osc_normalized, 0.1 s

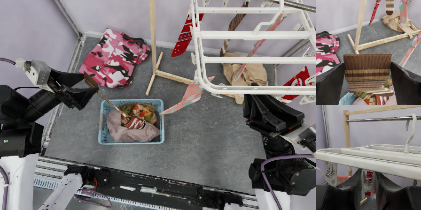R 338 -204 472, 70 49 52, 58 -82 0, 18. L 327 252 372, 81 -58 -9, -56 -80 21, 69. Camera 149 0 858, 28 5 -96, 17 -99 0

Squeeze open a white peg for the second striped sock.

[0.000, 0.000, 0.000, 0.000, 0.000, 0.000, 0.88, -0.070, -0.177, 0.002, 0.027, -0.033, -0.022, -0.38]
